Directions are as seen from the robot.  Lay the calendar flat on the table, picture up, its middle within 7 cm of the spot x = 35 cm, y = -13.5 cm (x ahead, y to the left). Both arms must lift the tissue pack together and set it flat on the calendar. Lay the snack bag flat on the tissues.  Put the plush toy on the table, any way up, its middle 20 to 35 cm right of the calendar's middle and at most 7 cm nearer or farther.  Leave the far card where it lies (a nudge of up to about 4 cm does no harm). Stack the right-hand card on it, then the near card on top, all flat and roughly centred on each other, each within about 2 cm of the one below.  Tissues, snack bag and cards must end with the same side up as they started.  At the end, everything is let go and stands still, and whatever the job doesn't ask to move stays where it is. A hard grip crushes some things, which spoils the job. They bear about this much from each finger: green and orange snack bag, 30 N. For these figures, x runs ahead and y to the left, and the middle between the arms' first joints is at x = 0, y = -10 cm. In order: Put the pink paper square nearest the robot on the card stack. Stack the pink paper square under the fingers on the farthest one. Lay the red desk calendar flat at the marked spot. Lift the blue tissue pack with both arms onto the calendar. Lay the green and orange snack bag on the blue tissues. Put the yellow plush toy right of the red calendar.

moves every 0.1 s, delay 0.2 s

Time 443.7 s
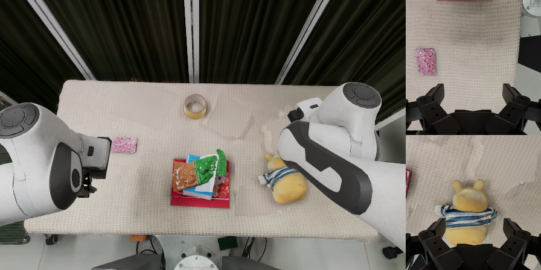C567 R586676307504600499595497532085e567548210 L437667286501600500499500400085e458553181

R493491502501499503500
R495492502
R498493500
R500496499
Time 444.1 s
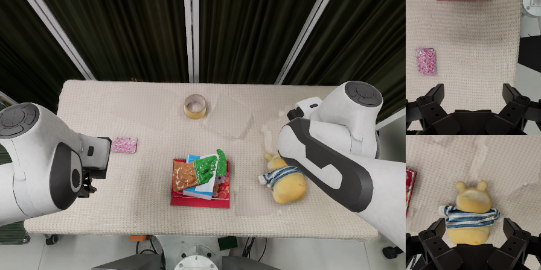C567 R584675307501600499595499533085e567548209 L437667286501600500499500400085e458553181

R501498498
R501500498
R501502498
R501502498
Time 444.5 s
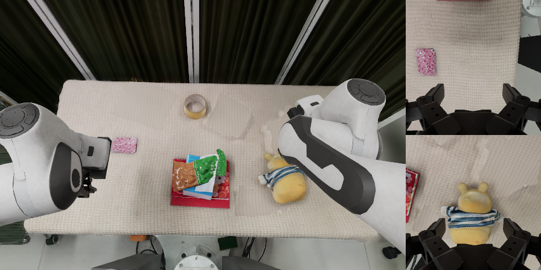C567 R584673307500600500594500533085e566548208 L437667286501600500499500400085e458553181

R501502498
R501502499
R501502499
hold
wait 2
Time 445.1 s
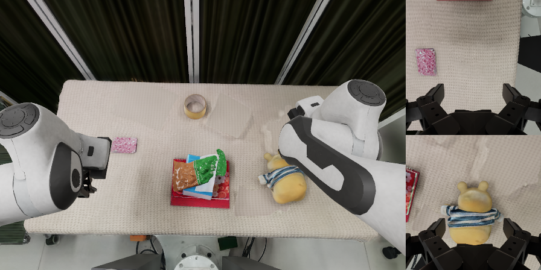C567 R584674307500600500595500533085e566548208 L437667286501600500499500400085e458553181

hold
hold
hold
hold
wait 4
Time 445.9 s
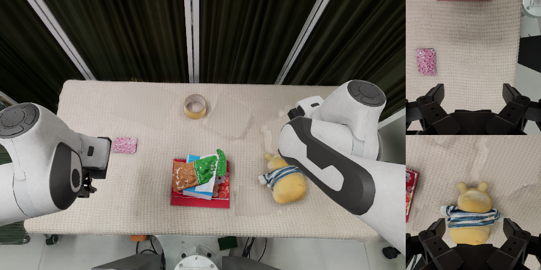C567 R584674307500600500595500533085e566548208 L437667286501600500499500400085e458553181

hold
hold
hold
hold
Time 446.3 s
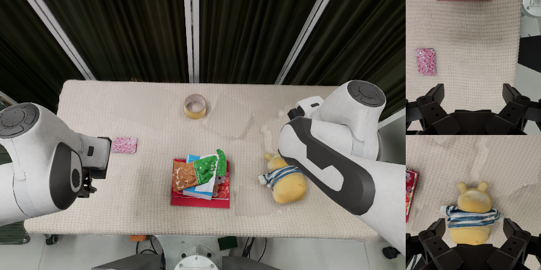C567 R584674307500600500595500533085e566548208 L437667286501600500499500400085e458553181

hold
hold
hold
hold
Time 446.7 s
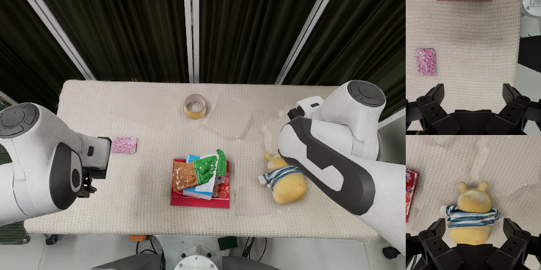C567 R584674307500600500595500533085e566548208 L437667286501600500499500400085e458553181

done
